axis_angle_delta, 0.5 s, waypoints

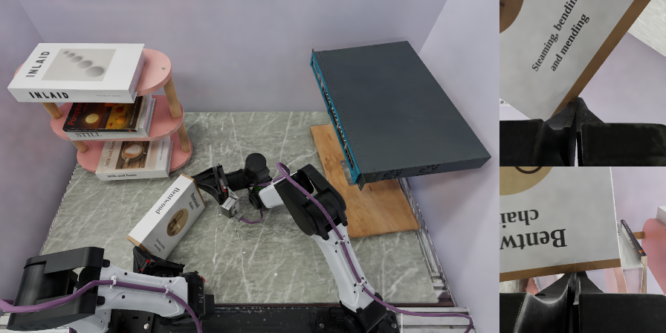R 355 124 124, -31 95 4, 9 -1 100, 0. L 154 235 121, 79 47 -38, -60 54 -59, 0. Camera -89 -44 844, 57 1 -82, 0 -100 -1

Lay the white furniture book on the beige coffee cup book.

right position: -0.7 -0.5 -1.1; rotation: 0.36 -0.83 0.43 5.5; gripper: 0.0
left position: 0.1 -1.5 -0.3; rotation: -0.38 -0.63 -0.68 5.4
